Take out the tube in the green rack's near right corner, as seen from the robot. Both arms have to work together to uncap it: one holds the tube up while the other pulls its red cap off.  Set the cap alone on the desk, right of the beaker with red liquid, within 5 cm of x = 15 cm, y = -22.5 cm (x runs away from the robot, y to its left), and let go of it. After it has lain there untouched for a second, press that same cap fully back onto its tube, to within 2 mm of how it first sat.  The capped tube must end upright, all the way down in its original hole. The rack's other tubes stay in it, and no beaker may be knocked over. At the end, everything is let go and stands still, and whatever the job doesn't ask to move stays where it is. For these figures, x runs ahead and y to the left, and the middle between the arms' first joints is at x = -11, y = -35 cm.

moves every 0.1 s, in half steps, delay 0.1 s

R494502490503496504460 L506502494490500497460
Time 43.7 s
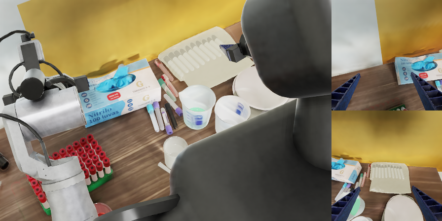C554 R540688437453557568581498558097e599685345 L434695405477563575595498530097e469680304

R489506478505492507460 L514506487480500494460
R482512461506488510460e558498459 L519506481469498490460e450468534
R478514452508486511472e576492452 L527510476461496488468e442456544
R478518447510484512484 L528510474459496487480
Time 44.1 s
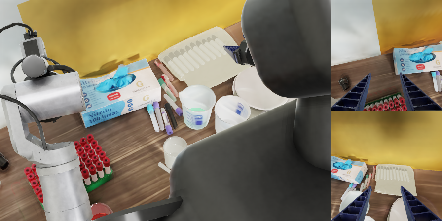C554 R537689431445550567577500564048e605684339 L438697401481578560594498533046e464675309

R476518447509484514494 L535512473459494483492
R478518447508484511500e564478453 L534514471461486484500
R475516448510484512500e571472465 L537516470464482483500e406418515
R476518447509484514500 L530520461465480486500
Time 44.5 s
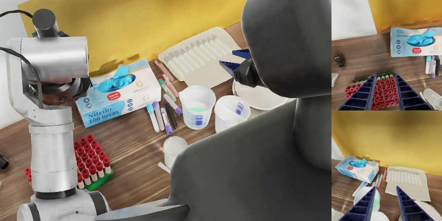C554 R531691420431536562568502574043e618680328 L447700394490594532589495545039e454663318

R476522447507484513500 L526522460465476488500
R477520449508484511500 L535522464471470487500e467446519
R477520449508484511500 L528520465476466489500
R478520447507484513500 L530522466481464490500
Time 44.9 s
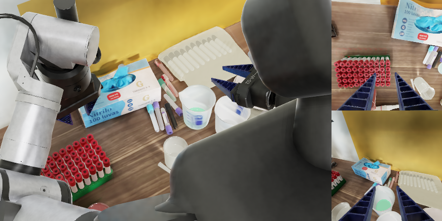C554 R525694410421525556558503581043e628674324 L454705386495599511576497565039e445653320

R478520447507484513500 L532524465483462489500
R476520447510484512500 L527522467488460493500
R476520447510484512500 L528522469489458494500
R475520448507482513500 L527522471494458494500
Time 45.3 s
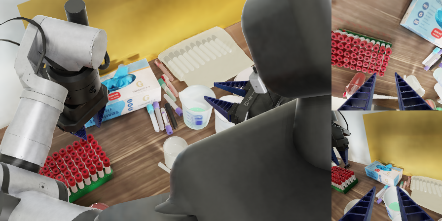C554 R521696399413513548548503587043e636669330 L460709380499600502551499586039e445653320

R475518450510482512500 L527522471496458495500
R477516454509484509500 L525518475496464498500e489502483
R479514459507486508500 L522516480498470499500e487496486
R484510471505490507500 L512512486499476502500
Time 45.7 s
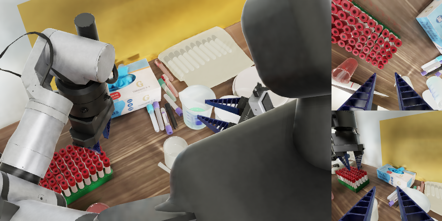C554 R516699391408503539539501592043e639667339 L465713376500600500527500596039e444654317

R488510476503492506500 L511510488500482500500
R492506485503494504500 L506506492500488500500e486486492
R494504490 L505504496500492500500e481476497
R496502495
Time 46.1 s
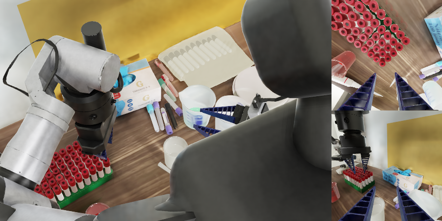C554 R515700388407501536536500593043e639667342 L466714375500600500519500598039e442653316

R499500497
hold
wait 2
L498512495
L497524489500496500500
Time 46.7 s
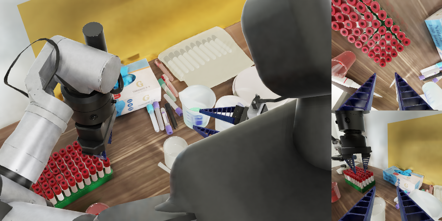C554 R515700388407501536536500593043e638667342 L466714375500600500519500598039e441652315

L497536489
L498540495e489488492
L500536496e486482497
L493528496
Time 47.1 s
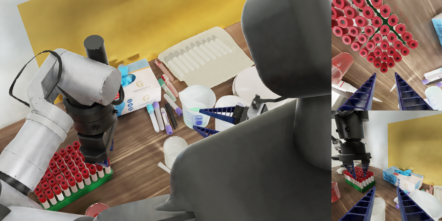C554 R515700388407501536536500593043e639667342 L466722373500600500517500599039e440652313

L498520499
L498514499
L501508498
L501504498e495492502
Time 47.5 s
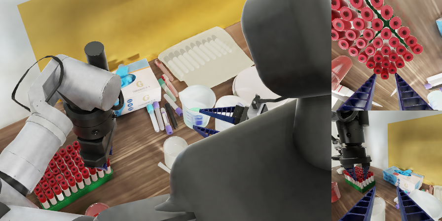C554 R515700388407501536536500593043e639667342 L466724373500600500517500599039e440651313

Le495490502
hold
hold
hold
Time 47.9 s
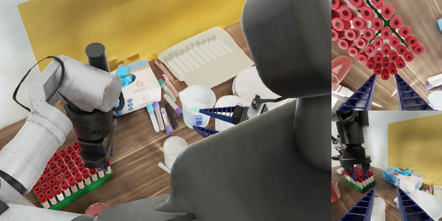C554 R515700388407501536536500593043e639667342 L466725373500600500517500599039e439651313

L500502500500500500461
L500502500500500500461
L500500500500500500476
L500500500500500500487
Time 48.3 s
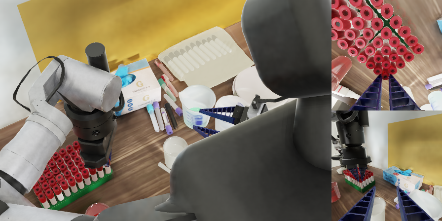C554 R515700388407501536536500593043e639667342 L466725373500600500517500599014e439650313

L500500500500500500487
L500500500500500500487
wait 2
L500492500
L500484500
R500498500 L499468502
L499454502
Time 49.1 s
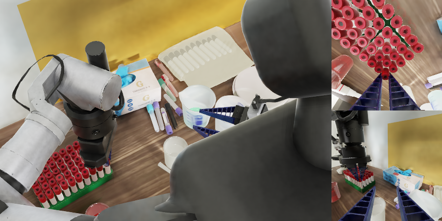C554 R515700388407501536536500593043e639667342 L466720372500600499517501599014e438647314

R500498500 L509434505502504501490e484456514
L520422506502508501490e484444521
R499496502 L535416514502522501490
L550418517500534500490
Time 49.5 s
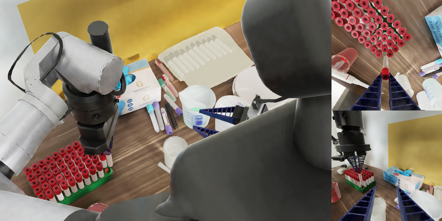C554 R515699388407501536536500593043e639667342 L469707373500600500524501597014e437641318

L559436525500540500490
R500498500 L557454528502542501490e520454552
R500496500 L555470525502542501490e520452547
L549474524502540501490
